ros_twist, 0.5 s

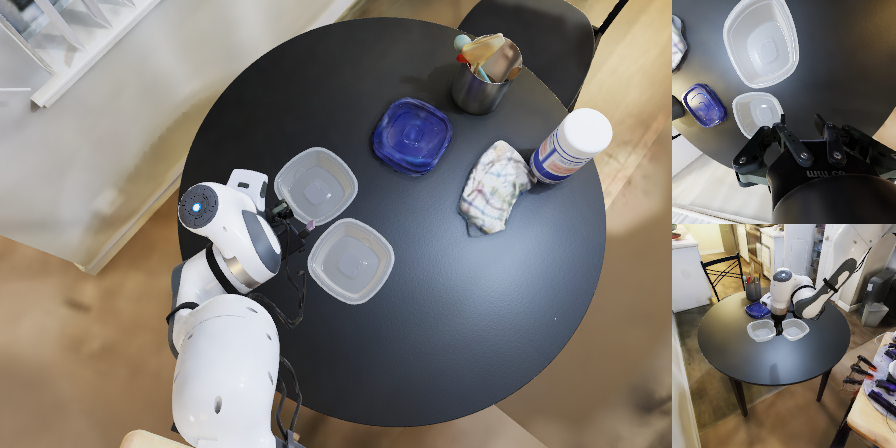R 616 175 156, 21 -16 -96, -74 62 -27, 55. Camera 390 -33 1206, 25 8 -96, 30 -95 0

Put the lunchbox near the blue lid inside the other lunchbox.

twist: {linear: {x: 0.057, y: 0.003, z: -0.051}, angular: {x: -0.02, y: 0.01, z: 0.14}}
gripper: {position: 0.054}
